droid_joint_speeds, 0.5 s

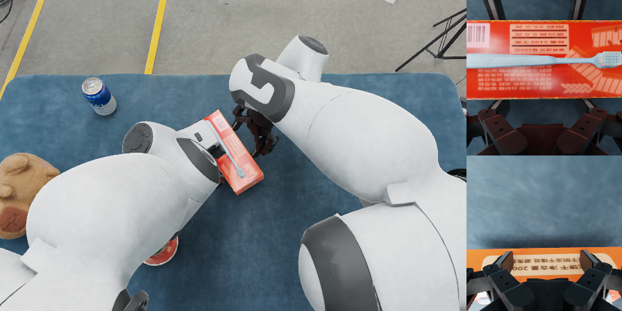R joints 17 39 -5 -98 34 123 2, 595 -34 55, -23 38 -90, -84 -55 -2, 85. L joints -34 25 11 -130 -75 163 58, 531 49 47, 23 -34 -91, -84 -55 -1, 85. Camera 216 -6 859, 39 0 -92, 2 -100 1

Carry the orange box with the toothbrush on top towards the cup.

[-0.07, -0.51, 0.19, -0.95, 0.82, 0.43, -0.26, 0.00, -0.12, -0.34, -0.04, -0.49, 0.33, 0.02, 0.14, 0.00]
